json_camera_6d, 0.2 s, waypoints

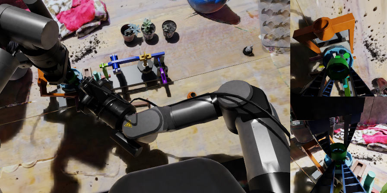R -221 -42 792, -76 -48 43, 61 -75 24, 14. L -250 -70 783, 0 30 95, 1 -95 30, 46. Camera 841, 0 -31 -95
{"right": {"position": [-0.221, -0.042, 0.792], "rotation": [-0.208, -0.452, -0.868, 0.614, -0.751, 0.243], "gripper": 0.014}, "left": {"position": [-0.250, -0.070, 0.783], "rotation": [-1.000, -0.013, 0.000, 0.013, -0.952, 0.305], "gripper": 0.046}}

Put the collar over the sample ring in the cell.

{"right": {"position": [-0.221, -0.042, 0.792], "rotation": [-0.209, -0.453, -0.867, 0.615, -0.750, 0.244], "gripper": 0.008}, "left": {"position": [-0.251, -0.071, 0.783], "rotation": [-1.000, -0.015, 0.004, 0.016, -0.953, 0.304], "gripper": 0.000}}
